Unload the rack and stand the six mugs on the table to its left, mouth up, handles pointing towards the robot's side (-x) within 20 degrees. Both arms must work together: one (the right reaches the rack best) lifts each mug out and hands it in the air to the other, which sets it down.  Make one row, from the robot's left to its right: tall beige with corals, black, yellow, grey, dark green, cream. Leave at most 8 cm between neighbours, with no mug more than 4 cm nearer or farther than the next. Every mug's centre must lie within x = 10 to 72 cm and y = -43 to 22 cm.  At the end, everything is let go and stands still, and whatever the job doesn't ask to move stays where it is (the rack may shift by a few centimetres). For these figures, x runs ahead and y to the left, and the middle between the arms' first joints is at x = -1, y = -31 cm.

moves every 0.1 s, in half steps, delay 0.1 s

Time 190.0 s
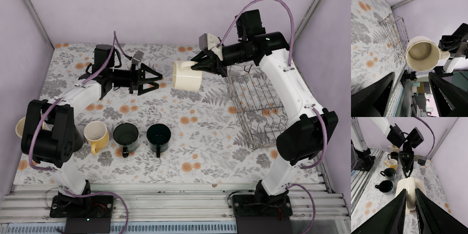C559 R517649387412547509498478597017 L496674387599515507516403480071

R485480485499488515490 L544516533498488499500
R487482486500490513490 L533524536496488500500
R487484486498490512490 L529528534495488502500
R489484487498490512490 L525526529495488502500
R490486485498490512490 L522524527496488503500
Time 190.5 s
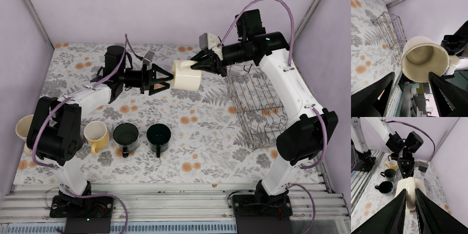C559 R517649387411546508497477597017 L503674389599513508514403479071

R490486485498490512490 L517524527496488503500
R490486485498490512490 L517526527496490503500
R490486485499490511490 L517528527496490503500
R490486485497490510490 L516528525495490504500
R490486485497490510490 L512524524496490503500
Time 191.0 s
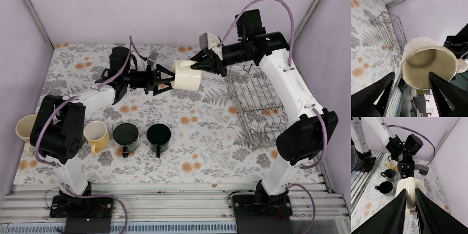C559 R516649387411545508497477597017 L507675389599513508514403479071

R490486485497490510490 L507520524496490503500
R490488485497490510490 L502520526496490503500
R490488485497490510490 L503522524495490504500
R491488486497492510490 L501522523495490504500
R491488486497492510490 L501522523495492504500
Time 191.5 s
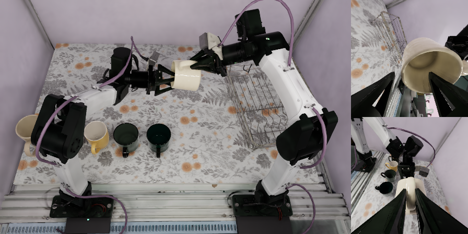C559 R516648386411545507496477597017 L507675389599512509514403479071

R492490489497492510490 L501522523495492504500
R492490489498494508490 L501522523495492504500
R492490489498494508490 L502522522495492504500
R494490490498494508490 L501522523495492504500
R494490490498494508490 L501520523496492503500
R494492490498494508490 L501522523496492503500
R494490490498494508490 L502520522496492503500
R494490490498494508490 L502520522495492504500
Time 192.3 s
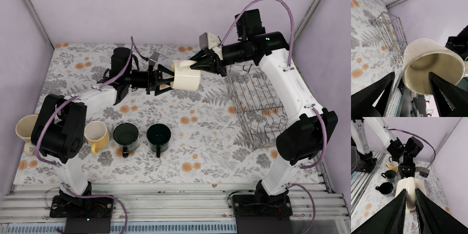C559 R516648386411544507496477597017 L507675389599512509514403479071

R494490490498494508490 L502520522495492504500
R494490490498494508490 L502520522495492504500
R494490490498494508490 L502520522495492504500
R494492490498494508490 L502520522495492504500
R495494493499496506490 L502520522495492504500
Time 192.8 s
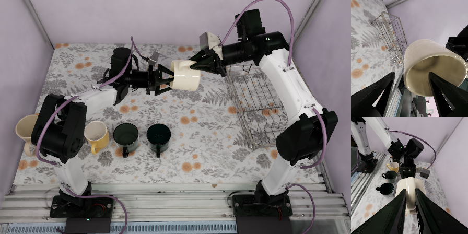C559 R516647385410542505495477597017 L507675390599513509514403479071

R497498496 L500518521496492503500
L500510516499494502500
L502500510
R499504497 L501492507
R499504497 L500492504
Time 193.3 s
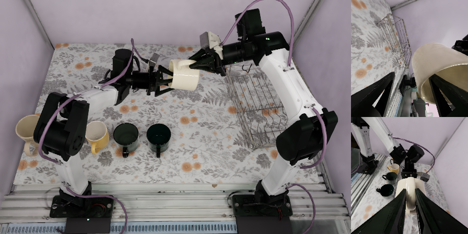C559 R515646385409541504494477597017 L507679392598515512517403482071

R499504497 L500492504
R500504496 L500492504
R500506496 L500492504
R502506496 L501488503501500498460
R500506496 L501482503501500498460
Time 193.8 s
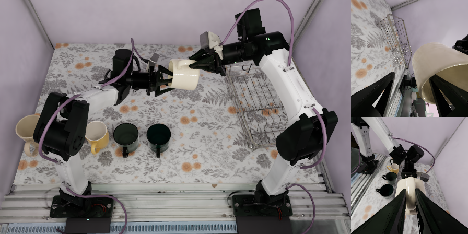C559 R515646385409541505494476597017 L507679392598515512517403482058

R500506496 L501482503501500498460
R502504496 L501488503500500500467
R502504496 L500492500500498500473
L495500502499498502488
R507502499 L490494502503500499491
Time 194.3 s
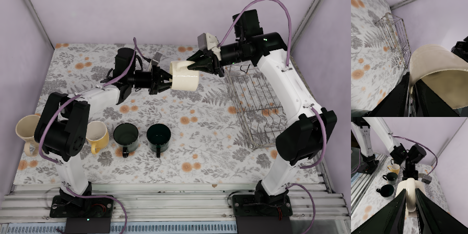C559 R514647385409541503493476597017 L509678391598515512517403483009

R507502499 L490494502503500499491
R507502499 L490494502503500499491
R507502499 L489494503
R507502499 L490494502
R505502498 L490494502
R505500498 L490492502
R505500498 L490492502
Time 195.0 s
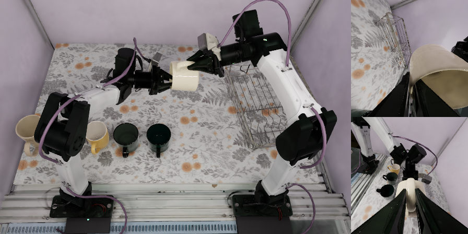C559 R514647385409541503493477597017 L509678391598516512517403483009

R505498498 L490490502
R505500498 L490490502
R505500498 L490490502
R505500498 L490490502
R505498498 L489490503
R505498498 L490490502
R505498498 L490490502
R505498498498502499540 L490490502
R505498498498502499540 L490490502
R505500498498502499540 L490490502
R504510500497504494539 L499484497506502497493
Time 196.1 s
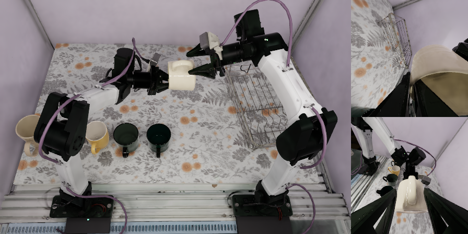C559 R514645384407537502492475597057 L507679393598517513519403486007

R503516499496506491536 L506484492509504496493
R504522502495506488521 L510484490509506496493
R505522503493506487500 L509484491509506496493
R505524503493508487500 L509482491509506496493
R505524503493508487500 L510482490509506496493
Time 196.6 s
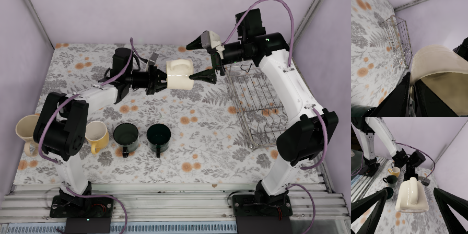C559 R514644384406535501492474596093 L507679393598517514519403486007

R505524503493508487500 L509482491509506496493
R505526503493508487500 L509482491509506496493
R517522502493508487500 L507490479511510501493
R529518502493508487500 L505500469515514506493
R544518499491512486500 L515512458521522516493
R553518494490516485500 L526516451526528523493
R558518488488522484500 L535510451530534529493
R561524483485528485500 L541502456533538531493
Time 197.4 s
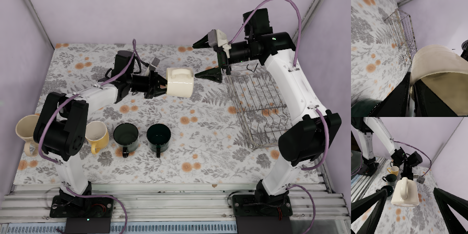C559 R521642385407535507497474596093 L507685388596527507528407478007

R560538482481532485500 L541506461534540534493
R558546490476536485500 L536526463529538536493
R553548503476540485500 L529542459524536540493
R553550510477542483500 L528544456521536541493
R552554514475544482500 L526536455521536541493
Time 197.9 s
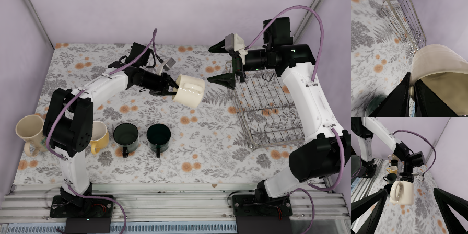C559 R530642380408535517511479597093 L513688385588547496540421453007

R553552515475546482500 L527526458522538539493
R552552517475546482500 L524524459520536538493
R554552518475548482500 L522526459520536538493
R554554518475548482500 L520528459518536539493
R554556518475548482500 L518528458518536539493
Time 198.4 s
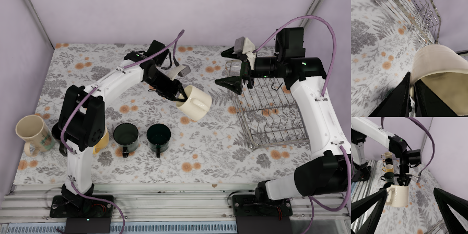C559 R537643379413537531528486595093 L517693382572568489545441433007

R557556517474550484500 L517526459518534539493
R559554518474550484500 L515526458518534539493
R560554519474550484500 L515526460517532541493
R560554519474550484500 L514528462519532542493
R563558518474550484500 L511530463519532542493
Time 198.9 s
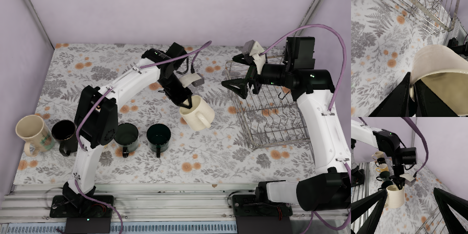C559 R544645378420541545546491589093 L521698379553584489541463417007

R564560516474550486500 L507532461518532543493
R567558515474550486500 L506532463518532543493
R569556514474550486500 L504534463519530544493
R573558512474550484500 L498538465519530544493
R577560509474550486500 L494540465520530547493
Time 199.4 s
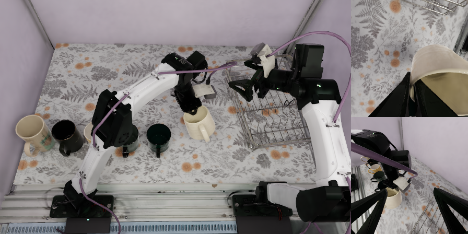C559 R552647378431544557562496578093 L524705375531595494530484406007

R573564507474546486500 L488540471519528544493
R567562506474542486500 L484538475519526542493
R559562504474536486500 L480532478515522535493
R550560504475530487500 L475524482513516532493
R546558504477526488500 L474522484508514527493
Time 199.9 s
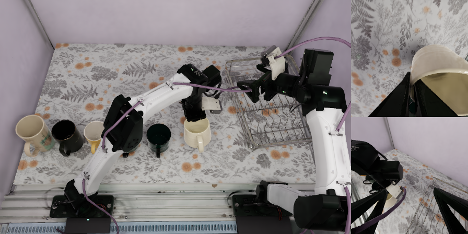C559 R559648378440547565573498568093 L524711374513599503517500402007

R541556504477524488500 L474524481506512526493
R537554504477522488500 L473530479505510525493
R537554504477522488500 L474532477503510524493
R535554503479522489500 L477526479504510522493
R535552503479520489500 L484514483502508517493
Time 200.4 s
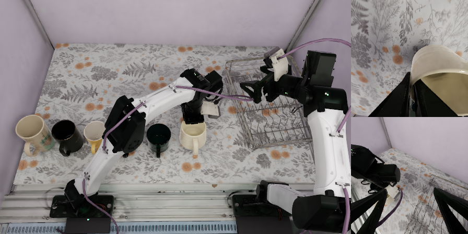C559 R562649378442548566575500566093 L521714373505600506512506401007

R530550503479520489500 L486508484501506514493
R529548504482518488500 L487506482501504512493
R527548505482518488500 L488506480500504513493
R525548504482516488500 L486506479498504512493
R527548505482516488500 L488502480498504512493
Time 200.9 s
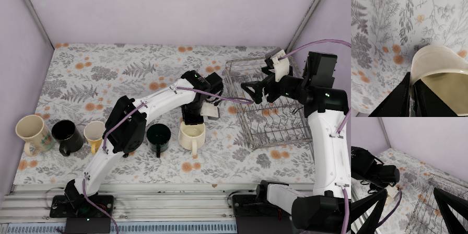C559 R562650377443548566576500565093 L521715374504600508511508401007

R527548505482516488500 L489502478499504511493
R527548505482516488500 L489502478499502511493
R525548504482516488500 L489502478498502512493
R525548504482516488500 L487502477498502512493
R524544506482516488500 L487502477498502512493
R522540505483514489500 L487502477498502512493
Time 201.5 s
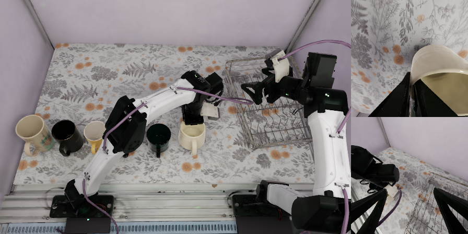C559 R563651377444550566577500564093 L521715374504600508511508401007

R521538507485514490500 L487502477498502512493
R521536507485514490500 L487502477498502512493
R521536507487514491500 L488502480497502510493
R521536507487514491500 L488502484498500508493
R521536507487514491500 L489502492497500505493
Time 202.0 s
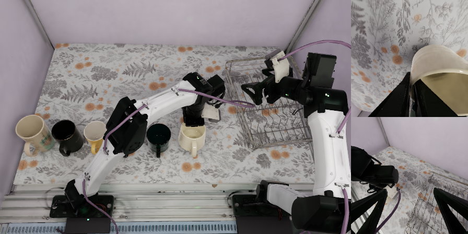C559 R563652377444550566577501564093 L522715372502600508508508401007

R521534507487514491500 L488502496
R520532509487514491500 L488500496
R520530506487512491500 L488500496
R517528507489510492500 L488500496
R517528507489510492500 L490500497
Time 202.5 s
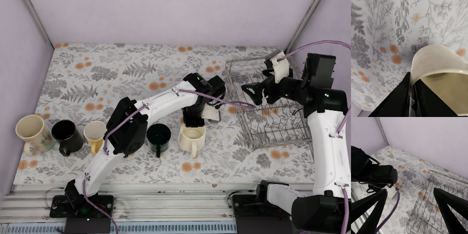C559 R564652377446552566578501563093 L522715372501600509508508401007

R517526507489510492500 L490500497
R517526507489510492500 L490500497
R517526507490510493500 L492500498
R516524508490510493500 L491500500
R516524508491510491500 L491500500
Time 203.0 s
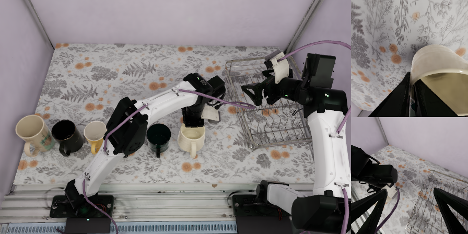C559 R564653377446552566578501563093 L521715372501600508508508401007

R516524508491510491500 L491510500503498504493
R516524508491510491500 L492520498504498505493
R518524509490510493500 L493518501505498503493
R518524509490510493500 L501512503509498500493
R516522508490508493500 L508504506514498496493
R512520507492508494500 L509502509515496497493
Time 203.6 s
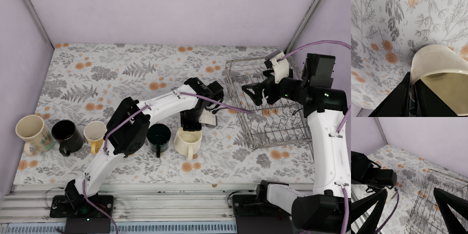C559 R564653377447553566579501562093 L519721370495600508507508401007

R513518505492508494500 L507498508516496495493
R513516505494508494500 L507500508514496496493
R513516505494508494500 L505506507512496495493
R511516506494506494500 L507508508509496496493
R511516506494506494500 L507508508509496496493
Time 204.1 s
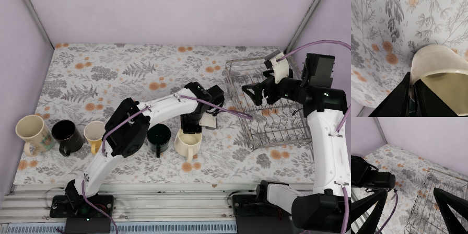C559 R564654377447554566579501562093 L519722370496599512507513401007

R511516506494506494500 L507508508508496498493
R512516504494506494500 L507508508506496497493
R511516506494506494500 L506508510506496497493
R511516506494506494500 L506508510506496497493
R511516506494506494500 L506508510506496497493
R511516506494506494500 L506508510506496497493
R512516504494506494500 L506508510506496497493
R512516504494506494500 L506508510506496497493
R511516506494506494500 L506508510506496497493
R509516505494506494500 L506508510506496497493
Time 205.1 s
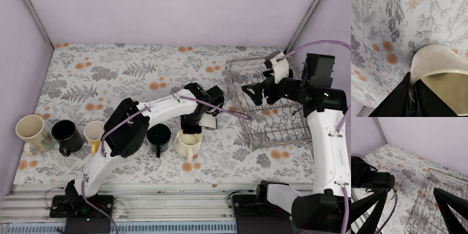C559 R564654377447554566579501562093 L519722370496599513507514401007

R509516505494506494500 L506508510505496498493
R511516506494506494500 L506508510505496498493
R513516505494508494500 L506508510505496498493
R512516504494508494500 L506508510505496498493
R512516504494506494500 L506508510505496498493
R512516504494506494500 L506508510505496498493
R512516504494506494500 L506508510505496498493
R509516505494506494500 L506508510
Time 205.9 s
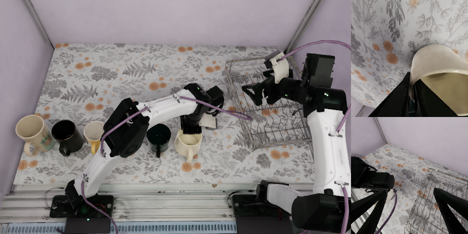C559 R565654378448554566579501561093 L519722370496599514508514401007

R509516505494506494500 L506508510
R511516506494506494500 L506508510
R513516505494506494500 L506508510
R513516505494506494500 L506508510
R512516504494506494500 L506508510
R509516505494506494500 L506508510
R509516505494506494500 L506508510504498497540
R509516505494506494500 L506508510504498497540
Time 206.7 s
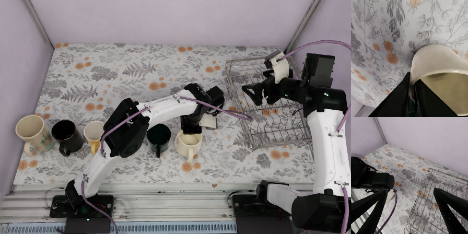C559 R565654378448554566579501561093 L519722370496599515509515402013

R512516504494506494500 L505506507503500499536
R512516504494506494500 L496506500499500502505
R512516504494506494500 L491506495495500504500
R511516506494506494500 L490506493494502506500
R509516505494506494500 L489506492494502506500
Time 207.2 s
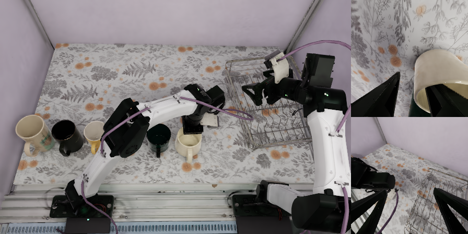C559 R565654378448554566579501561093 L521722372499598518510518402049

R509514505494506494500 L489506492494502506500
R509514505496506495500 L489506492494502506500
R509514505495504497500 L489506492494502506500
R507512504495504497500 L490484488494502506500
R507512504495504497500 L490464485494502506500
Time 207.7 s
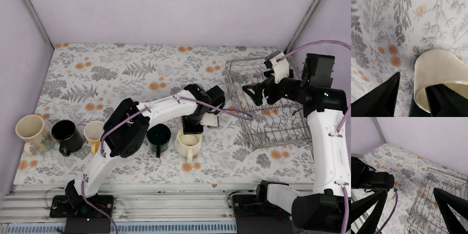C559 R565654378449554567580501560093 L521722372499598518510518402049

R505512503495504497500 L493432483495502504500
R507512504495504497500 L498408478
R507512504495504497500 L496384478498498499500
R507512504495504497500 L489372474499496497500
R507512504495504497500 L470368475498484490500
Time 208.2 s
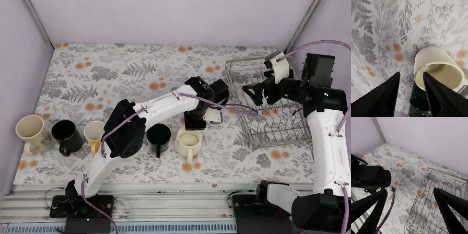C559 R565654378449554567580501560093 L522708371500598518510518402049

R507512504495504497500 L452370475498472483500
R507510504495504497500 L435380472496464478500
R505508503 L430382474497458471500
R505508503 L424400477498456470500
R505506503 L425418483497454467500
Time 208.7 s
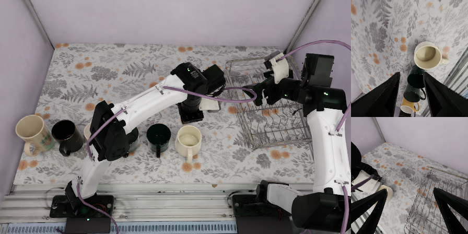C559 R565655378449556566580501560093 L514689367508597521529518406049

R505506503 L430430483498454465500
R505506503 L437430487500454462500
R505506503 L439430490503458461500
R505506503 L439430490505462462500
R505506503 L446440491504470468500
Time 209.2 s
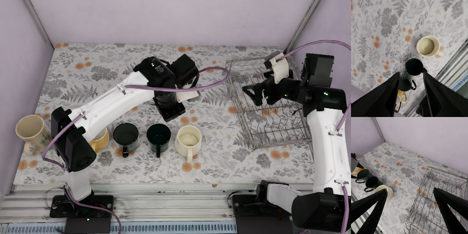C559 R565655378450556566580501560093 L499678363518595526555512417049

R505504503 L455448492503476474500
R504504502 L475464496500486482500
L490482497499492488500
L498492499498496492500
L500494500498498492500
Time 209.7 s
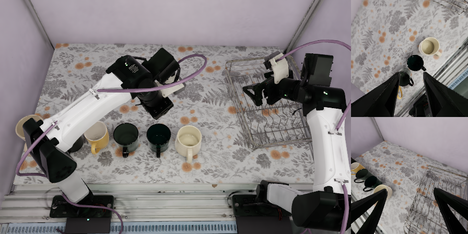C559 R566656378451557566581501559093 L493673362522593529563509423049

L500490500499498493500
L500490500499498493500
L500490500499498493500
L500490500499498493500
L500490500499498493500
L500490500499500493500
L500490500499500493500
L500490500499500493500
L500490500501500494500
L499490502501500494500
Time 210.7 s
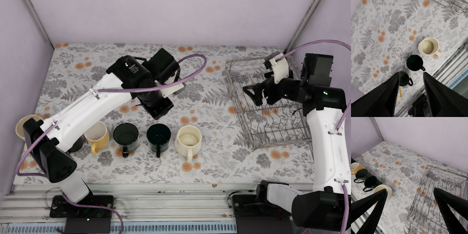C559 R566656378451557566581501559093 L493673362523593529564508423049

L499490502501500494500
L499490502
L500490500
L500490500
L500490500
L500490500
L500490500
L500492500
L498494499
hold
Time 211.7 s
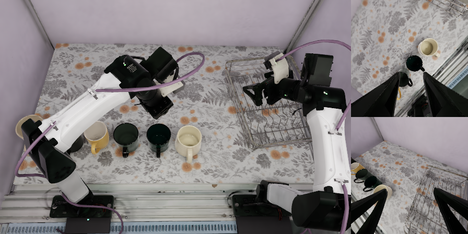C559 R566656378451557566581501559093 L493672362525592529564506424049

hold
hold
hold
hold
hold
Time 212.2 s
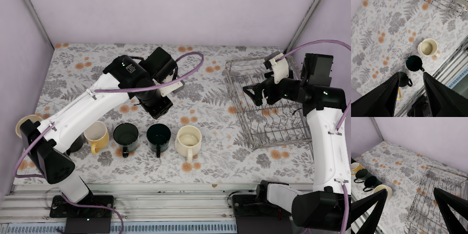C559 R566656378451557566581501559093 L493672362526592529564506424049

hold
hold
hold
hold
hold
